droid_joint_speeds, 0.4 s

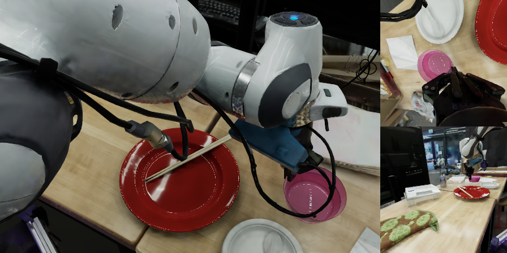R joints 6 7 -10 -126 -18 134 4, 547 -74 70, 1 -24 -97, -8 97 -24, 3. Camera 142 -252 719, 39 48 -78, 78 -63 0

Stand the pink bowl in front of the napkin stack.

[-0.01, 0.08, 0.00, 0.00, 0.00, 0.08, 0.00, 1.00]
